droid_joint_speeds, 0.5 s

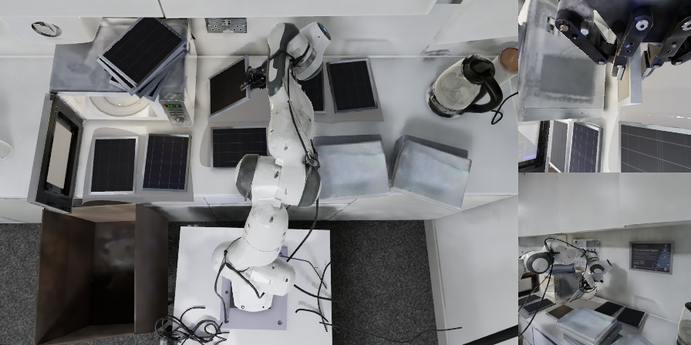R joints -18 28 8 -84 37 86 -26, 611 43 169, -23 69 -68, 6 -69 -72, 24. Camera -14 3 1410, 25 -1 -97, 3 -100 2

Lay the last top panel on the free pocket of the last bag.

[-0.02, 0.08, -0.05, -0.01, -0.01, 0.04, -0.11, 0.47]
